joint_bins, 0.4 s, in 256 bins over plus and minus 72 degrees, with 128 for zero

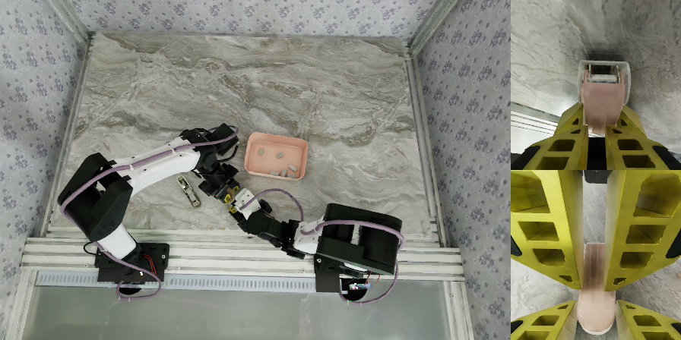R joints 74 99 18 47 22 14, 155 15 16, 57 64 -52, 75 -66 0, 26. L joints -44 103 64 -50 31 -91, 168 33 45, -35 -37 -86, 75 -66 -2, 9. Camera -31 -37 909, 31 0 -95, 3 -100 0

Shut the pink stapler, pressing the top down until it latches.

138 126 138 106 151 147 0 140 120 144 99 119 147 23
